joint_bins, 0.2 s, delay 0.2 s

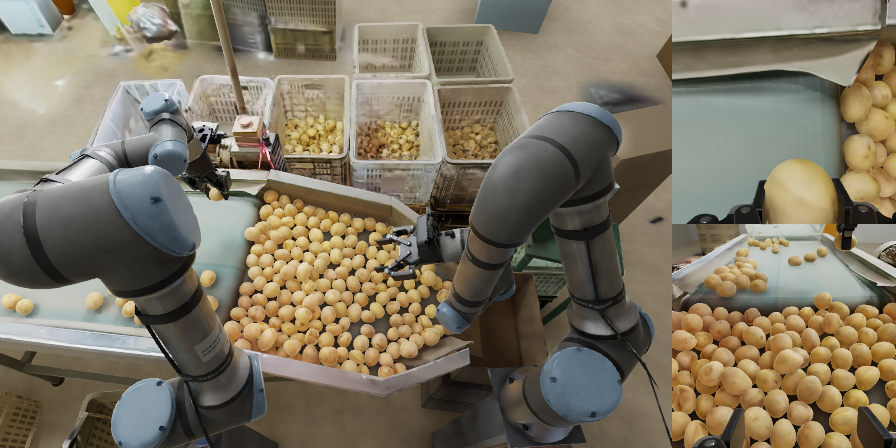R joints -52 -128 -145 61 127 -21, 357 -74 83, 17 89 -43, 98 -19 -1, 78. L joints -76 -107 -103 -63 82 28, 572 350 108, -3 -15 -99, -25 -96 16, 47. Camera -123 36 950, 56 -1 -83, -6 -100 -3

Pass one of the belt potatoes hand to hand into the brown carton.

128 128 128 128 128 128 226 119 132 113 135 109 118 21
